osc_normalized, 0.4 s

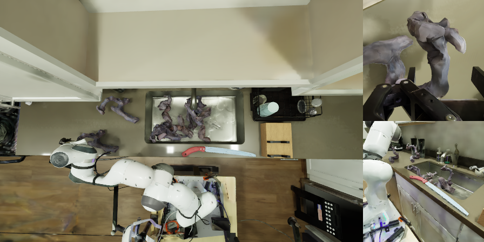R 345 769 180, 16 44 -88, 34 81 47, 76. Camera 420 54 1150, 9 6 -99, 5 -100 -6

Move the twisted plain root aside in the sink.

[-0.002, -0.154, 0.095, -0.017, -0.030, 0.066, -0.71]
